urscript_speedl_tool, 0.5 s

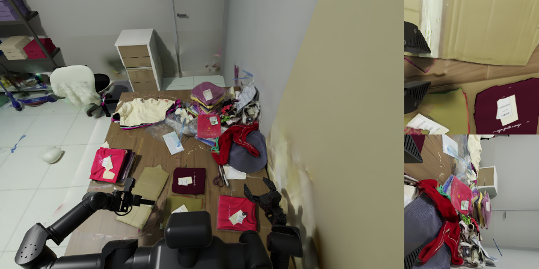R 252 964 474, -31 24 92, 95 2 32, 108. L -336 1113 404, 39 89 22, 91 -34 -22, 43. Camera 1187, -2 77 64, 100 3 0

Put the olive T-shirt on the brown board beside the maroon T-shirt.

speedl(in_tool([0.000, 0.000, 0.000, 0.00, 0.00, 0.00]), a=5) # right
rq_move(0) # right
speedl(in_tool([0.081, -0.227, -0.015, -0.08, 0.15, 0.31]), a=5) # left
rq_move(150) # left
